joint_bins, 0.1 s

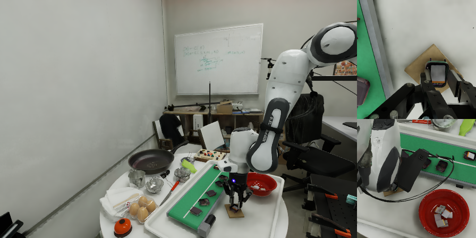R joints -2 35 6 -134 1 170 -77, 495 56 42, 1 7 -100, -99 17 0, 30. Camera 331 745 604, 53 -81 -24, -84 -54 -4

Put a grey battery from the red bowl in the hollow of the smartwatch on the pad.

128 128 128 128 128 128 129 160
